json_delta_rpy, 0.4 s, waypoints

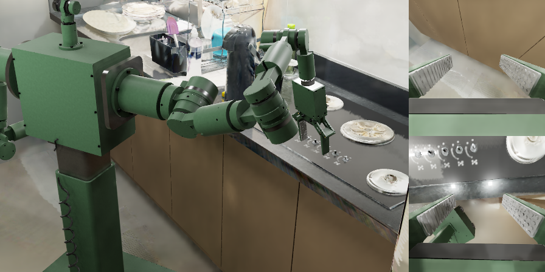R 267 -689 99, 19 -12 -97, -53 -85 0, 85. L 620 418 -285, 76 0 -65, 1 -100 1, 85. Base. Camera -1109 -1063 855, 78 42 -46, 47 -88 0

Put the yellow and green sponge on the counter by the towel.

{"right": {"position": {"x": 0.1, "y": -0.1, "z": 0.1}}, "left": {"position": {"x": 0.0, "y": -0.1, "z": 0.0}}, "base": {"forward": 18.0, "left": -9.2, "turn_left": 1.9}}
